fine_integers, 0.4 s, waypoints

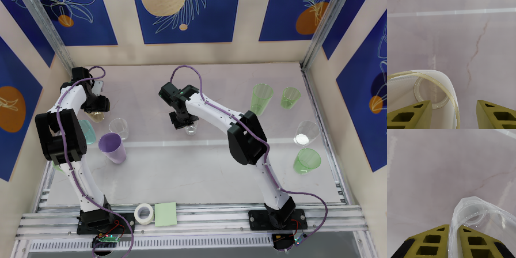R 374 25 70, 24 4 -97, 33 -94 4, 6. L 466 386 71, 37 3 -93, -2 -100 -3, 37. Camera -177 -15 948, 51 0 -86, -2 -100 -2
37363,2530,7043,30720,5221,3794,615,46594,38597,7121,-30567,345,-5802,3746

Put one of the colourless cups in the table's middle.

37466,2666,7011,30737,5266,3890,0,46634,38643,7013,-30579,262,-5823,3860
